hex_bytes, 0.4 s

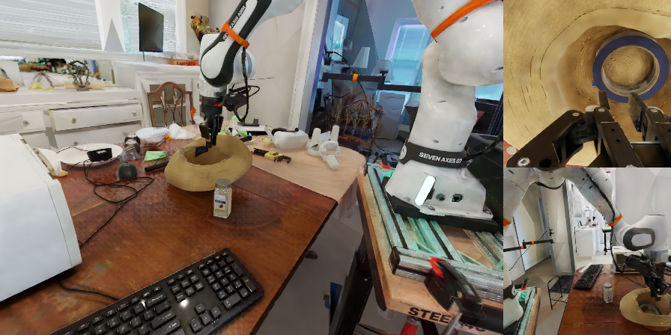R -122 287 831, -3 100 6, -32 5 -95, 26. Camera 421, 3 41 91, 100 -8 0

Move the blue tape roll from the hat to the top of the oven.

84D7A2A3F800800800B1F
